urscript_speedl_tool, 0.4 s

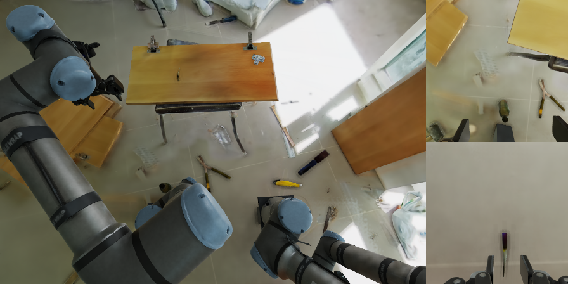R 435 1165 -275, 0 100 0, 19 0 -98, 32. L -361 613 354, 0 100 0, 95 0 31, 87. Camera 1250, -2 94 33, 100 2 0

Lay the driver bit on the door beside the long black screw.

speedl(in_tool([0.003, 0.005, 0.117, 0.02, 0.00, 0.04]), a=5) # right
rq_move(162) # right
speedl(in_tool([0.000, 0.000, 0.000, 0.00, 0.00, 0.00]), a=5) # left
rq_move(0) # left
